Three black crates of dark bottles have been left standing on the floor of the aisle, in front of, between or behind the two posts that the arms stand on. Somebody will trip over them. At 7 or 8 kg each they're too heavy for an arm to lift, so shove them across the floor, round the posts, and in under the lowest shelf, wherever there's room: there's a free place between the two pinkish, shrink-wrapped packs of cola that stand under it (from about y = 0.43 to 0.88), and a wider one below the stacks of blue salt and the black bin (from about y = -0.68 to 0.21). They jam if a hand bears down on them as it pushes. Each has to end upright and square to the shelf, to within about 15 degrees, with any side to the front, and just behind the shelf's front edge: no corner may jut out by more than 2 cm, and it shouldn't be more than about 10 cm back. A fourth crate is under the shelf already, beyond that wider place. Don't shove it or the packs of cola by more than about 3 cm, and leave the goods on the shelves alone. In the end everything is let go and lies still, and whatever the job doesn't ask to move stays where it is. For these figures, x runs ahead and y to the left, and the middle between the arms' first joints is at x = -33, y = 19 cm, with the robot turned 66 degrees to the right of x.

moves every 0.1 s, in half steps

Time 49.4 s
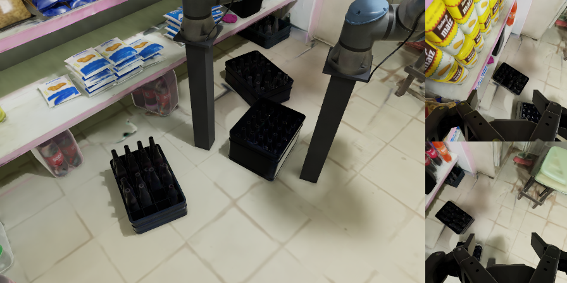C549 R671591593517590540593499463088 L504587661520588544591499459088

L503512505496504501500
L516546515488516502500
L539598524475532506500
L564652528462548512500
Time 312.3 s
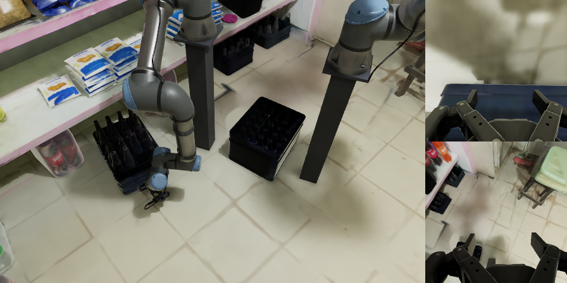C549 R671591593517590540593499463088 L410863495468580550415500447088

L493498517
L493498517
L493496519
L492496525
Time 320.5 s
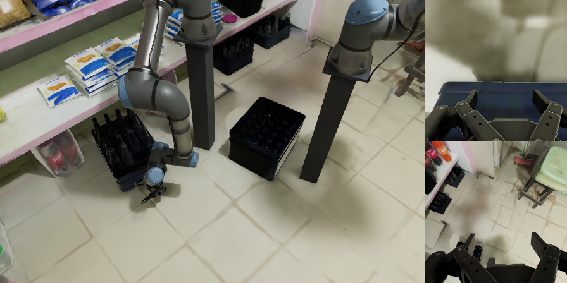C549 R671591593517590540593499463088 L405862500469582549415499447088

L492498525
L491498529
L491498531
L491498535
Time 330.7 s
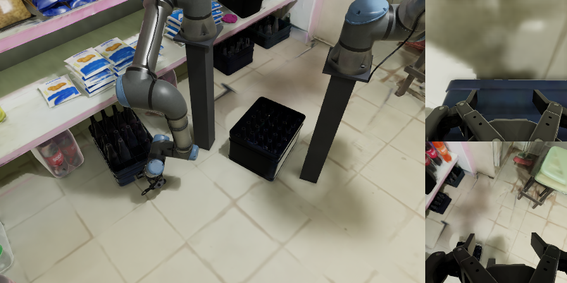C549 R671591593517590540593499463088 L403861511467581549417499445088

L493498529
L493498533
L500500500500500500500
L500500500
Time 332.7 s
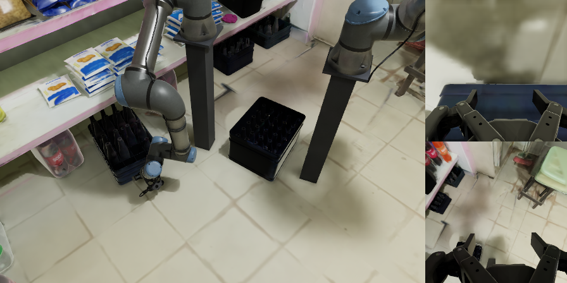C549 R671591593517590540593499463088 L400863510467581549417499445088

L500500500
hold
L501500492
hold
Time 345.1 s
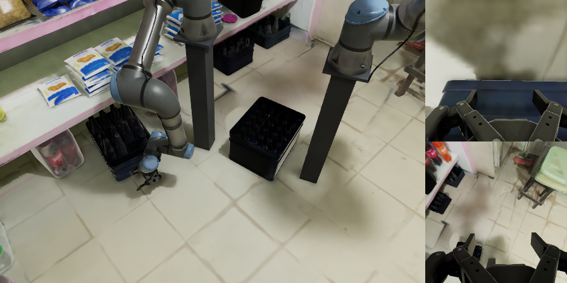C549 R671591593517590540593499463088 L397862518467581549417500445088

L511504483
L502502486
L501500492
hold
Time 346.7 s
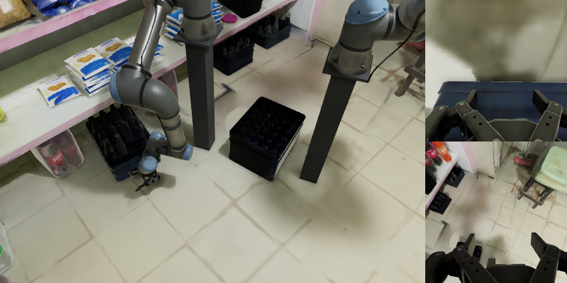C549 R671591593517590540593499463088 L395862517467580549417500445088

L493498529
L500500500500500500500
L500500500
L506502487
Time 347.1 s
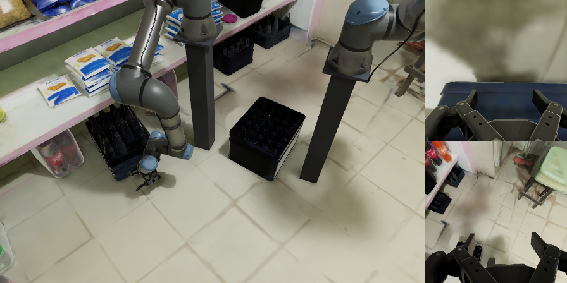C549 R671591593517590540593499463088 L395862518467581549417500445088

L502500488
L501502492
L499500506
L498498514502500500500
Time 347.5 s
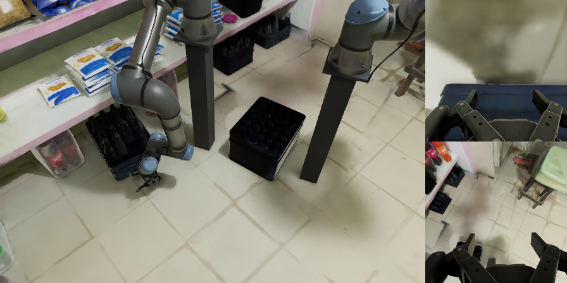C549 R671591593517590540593499463088 L395862517467580549417499445088

L497498520
L497498520
L497498520
L496496524
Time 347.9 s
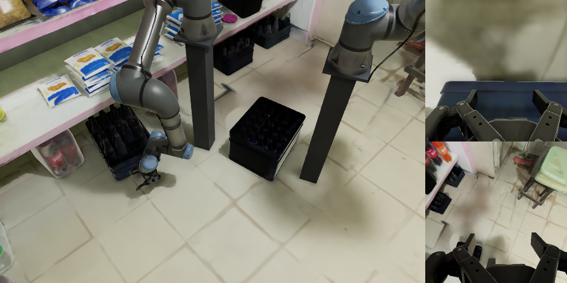C549 R671591593517590540593499463088 L395862518467581549417499445088

L495496530
L500500500500500500500
L500500500
L505504491
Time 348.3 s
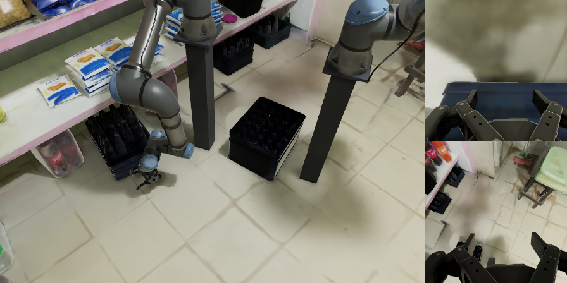C549 R671591593517590540593499463088 L396862519467581549417499445088

L501500494
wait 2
L497498506502500500500
L496498512504500501500
L495498517
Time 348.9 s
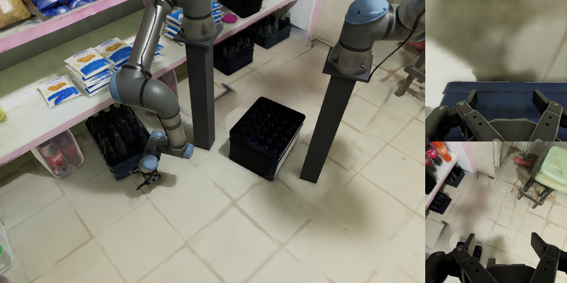C549 R671591593517590540593499463088 L395862520467580550417500445088

L497498520
L497498522
L496496528
L500500500500500500500
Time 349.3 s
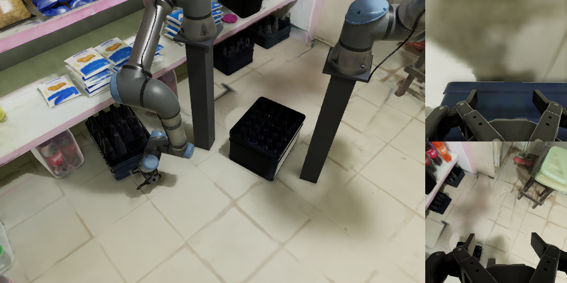C549 R671591593517590540593499463088 L395862520467580549417499445088

L500500500
L505502491
L499500496
L493504493502500500500
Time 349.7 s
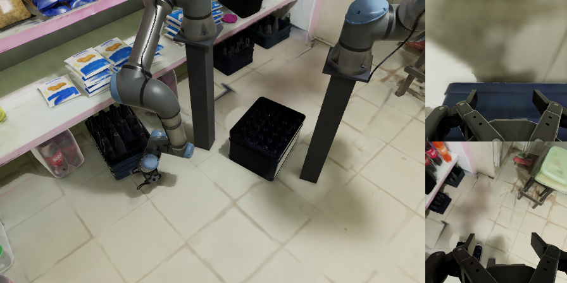C549 R671591593517590540593499463088 L396862519467581549417499445088

L484508485504500501500
L482508483
L490502502
L496498516
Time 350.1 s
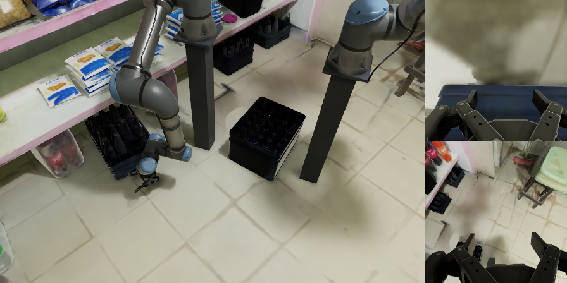C549 R671591593517590540593499463088 L394863518467580550417500445088

L497498522
L497498520
L497498520
L497498522
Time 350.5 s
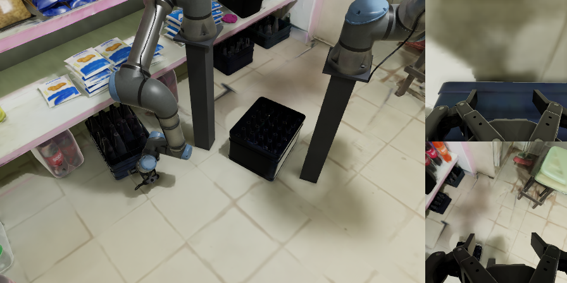C549 R671591593517590540593499463088 L393863519467580549417499445088

L496496528
L495496534
L494496536
L500500500500500500500
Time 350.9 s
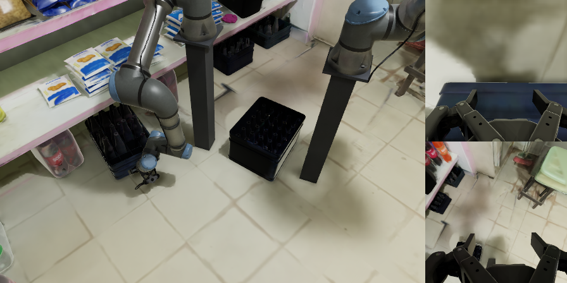C549 R671591593517590540593499463088 L393862520467580549417499445088

L500500500
L508504489
L501500492
hold
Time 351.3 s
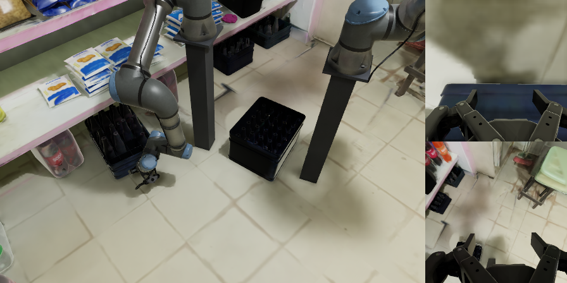C549 R671591593517590540593499463088 L394862520467580549417499445088

L499498508
L498498514504500501500
L497498518
L495498517
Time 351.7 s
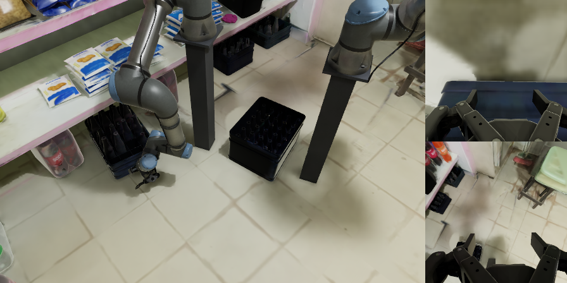C549 R671591593517590540593499463088 L394862522466580550417500445088

L497498520
L496498526
L500500500500500500500
L500500500
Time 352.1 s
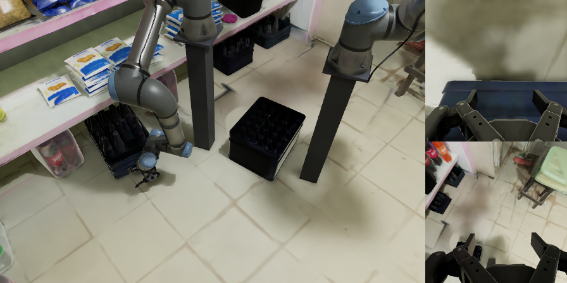C549 R671591593517590540593499463088 L394862522467580549417500445088

L507500495
L502502486
L502502488
L500500490
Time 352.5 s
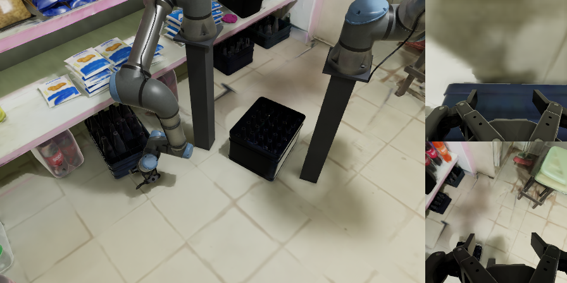C549 R671591593517590540593499463088 L395862520467580550417500445088

L491502493502500500500
L482506485
L482508483
L490504502
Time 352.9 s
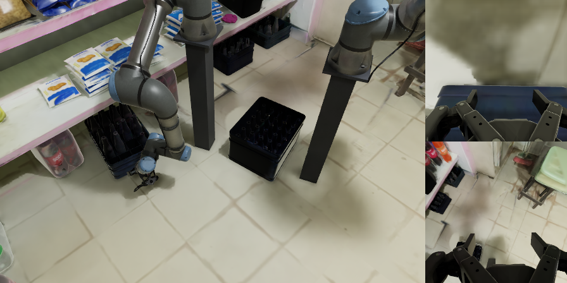C549 R671591593517590540593499463088 L392863518467580550417500445088

L498500516
L497498520
L497498520
L497498522
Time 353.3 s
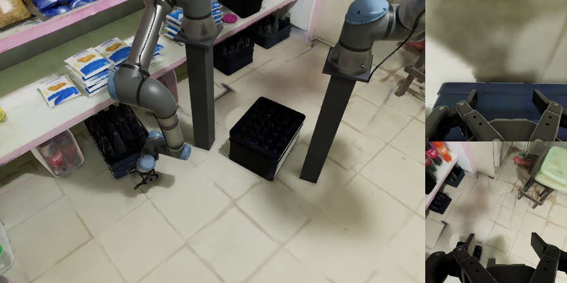C549 R671591593517590540593499463088 L392863521467580550417500445088

L497498522502498500500
L498496524
L497496532
L497496532
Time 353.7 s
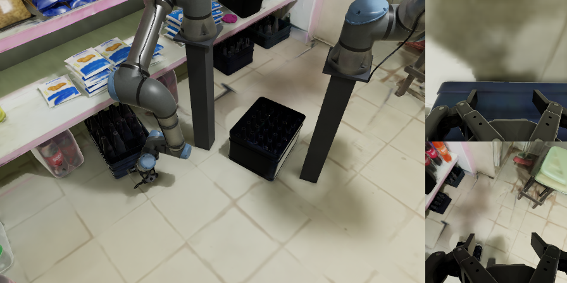C549 R671591593517590540593499463088 L392863521466580549417499444088

L500500500500500500500
L500500500
L507504479
L500502486
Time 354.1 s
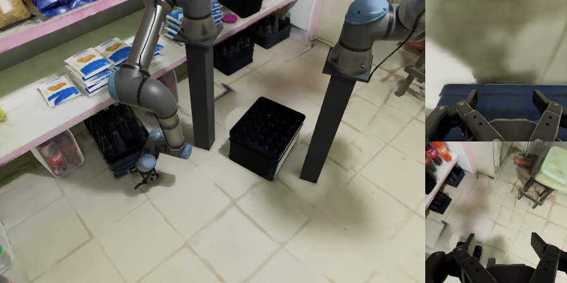C549 R671591593517590540593499463088 L392863520466580549417499444088

L501502492
L497500506502502498500
L498498514
L497496520
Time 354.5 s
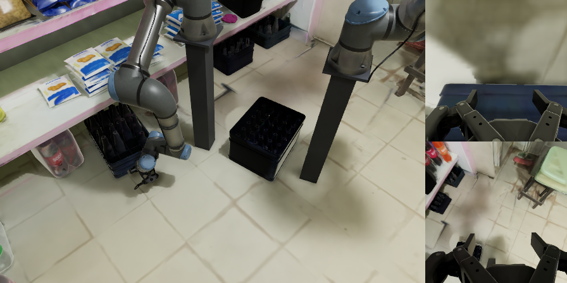C549 R671591593517590540593499463088 L392863522467580551417501445088

L498496516
L495496517
L495496517
L494496523
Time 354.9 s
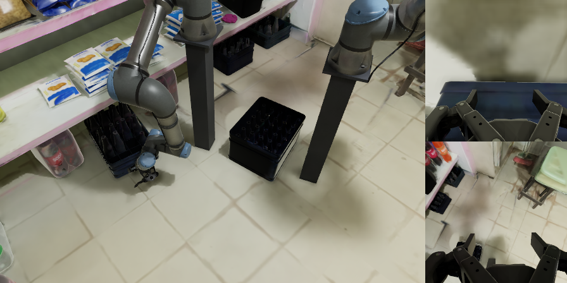C549 R671591593517590540593499463088 L392862523467580549417500444088

L496496528
L500500500500500500500
L500500500
L507504481
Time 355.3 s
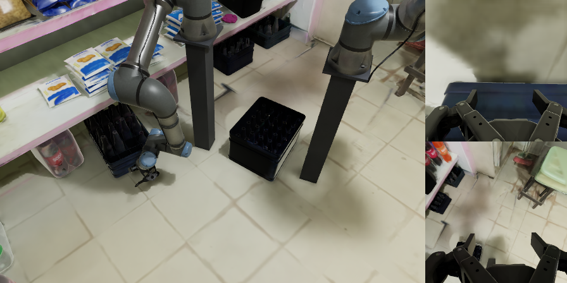C549 R671591593517590540593499463088 L393862523467580549417500445088

L498502486
L501502492
L501500506502500500500
L498498512
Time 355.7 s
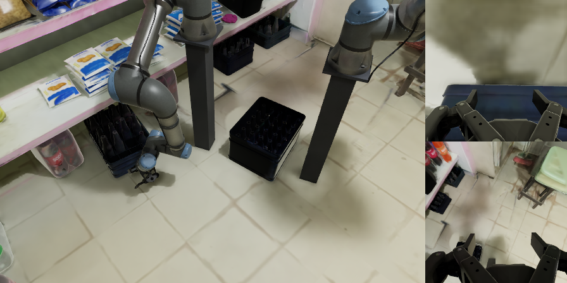C549 R671591593517590540593499463088 L393863522467580550417500445088

L497496520504498503500
L497498522
L499498522
L499498522
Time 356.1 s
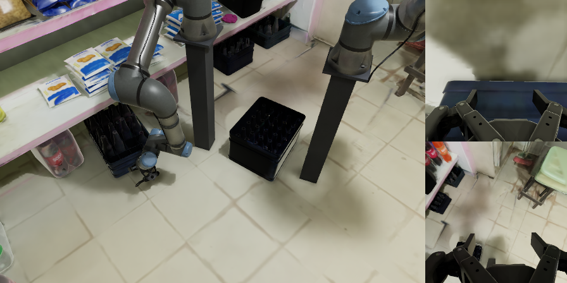C549 R671591593517590540593499463088 L392862524466580550417499444088

L498496524
L497496530
L500500500500500500500
L500500500
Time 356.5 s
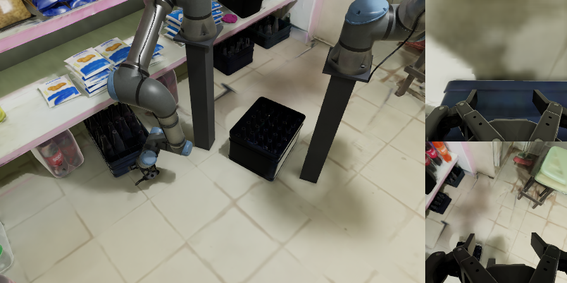C549 R671591593517590540593499463088 L393862525466580549417499444088

L505504483
L500502486
L501502494
hold
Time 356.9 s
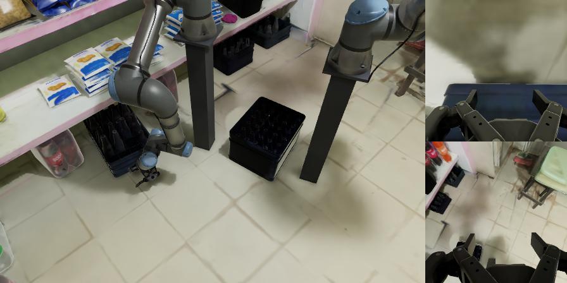C549 R671591593517590540593499463088 L393862523466580549417499444088

hold
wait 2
L499500508502500498500
L498498514
L497496520
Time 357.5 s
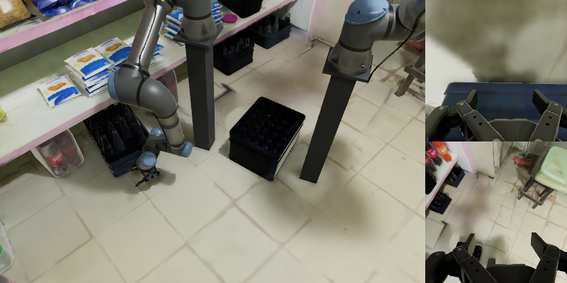C549 R671591593517590540593499463088 L393862525466580550417500444088

L497496518
L497496518500498500500
L497496520
L496496526
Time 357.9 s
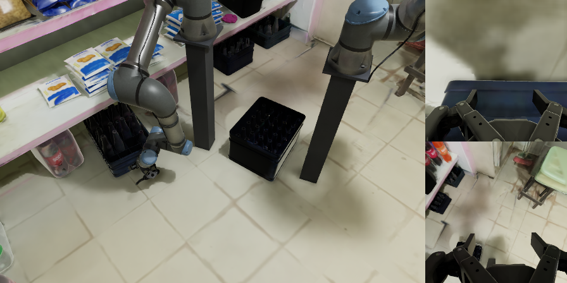C549 R671591593517590540593499463088 L393862526466581549418500443088

L495496532504498501500
L495496532
L500500500500500500500
L500500500
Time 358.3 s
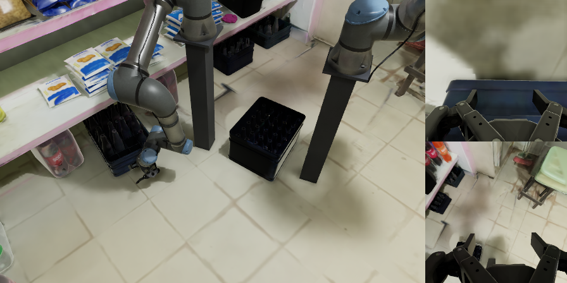C549 R671591593517590540593499463088 L393861527466581549418500443088

L506504487
L500502488
L500500498504500501500
L498498510
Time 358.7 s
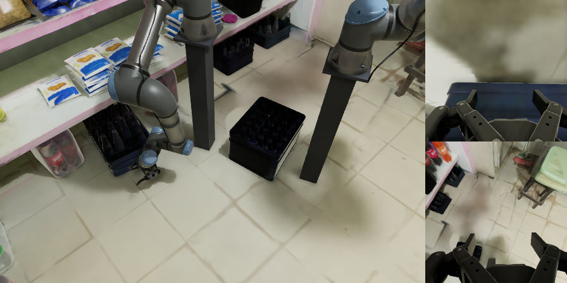C549 R671591593517590540593499463088 L394862526466580549418500443088

L496496516
L497496518
L497496520
L497498520500498500500
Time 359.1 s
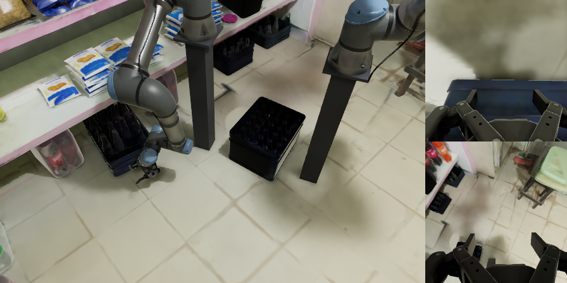C549 R671591593517590540593499463088 L393861528466580549418500443088

L496496528
L495496534
L500500500500500500500
L500500500
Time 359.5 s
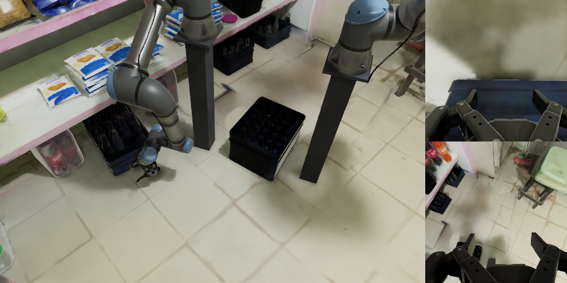C549 R671591593517590540593499463088 L393861529466581548418500443088

L509504483
L500502488
L501502492
hold
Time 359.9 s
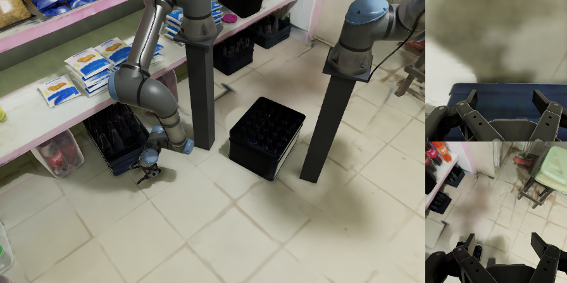C549 R671591593517590540593499463088 L394862527466580549418500443088

L493506493502502500500
L486510486
L484510485
L490504500
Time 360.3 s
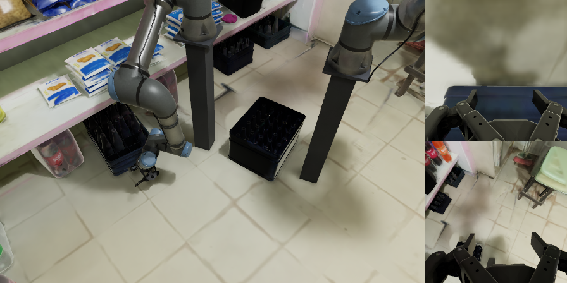C549 R671591593517590540593499463088 L392863525466580550418500443088

L496500512
L497498518502498500500
L497496520
L497496520
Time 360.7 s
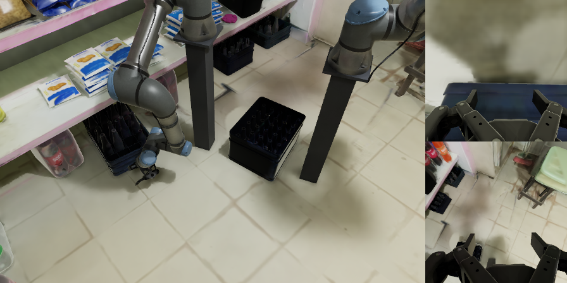C549 R671591593517590540593499463088 L391863527466579550418500443088

L497496520
L497498518500498500500
L496496524
L496496526
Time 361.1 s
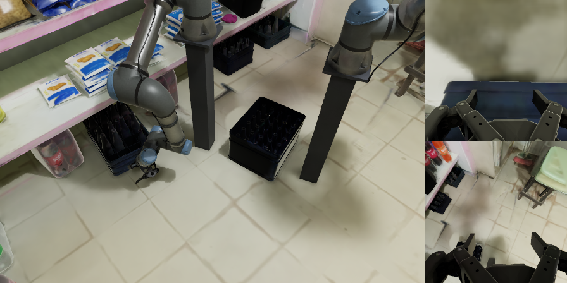C549 R671591593517590540593499463088 L391862529465580549418500442088

L495496530
L500500500500500500500
L500500500
L510504477
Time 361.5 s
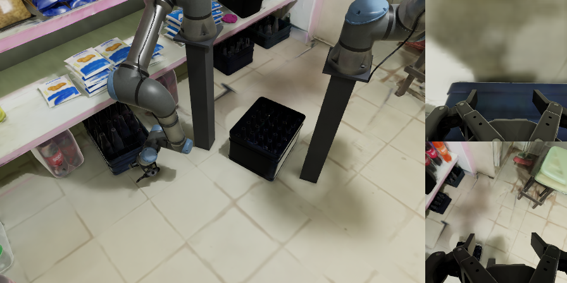C549 R671591593517590540593499463088 L392863529466580549418500442088

L501502480
L500500490
L497498504502500500500
L496496510
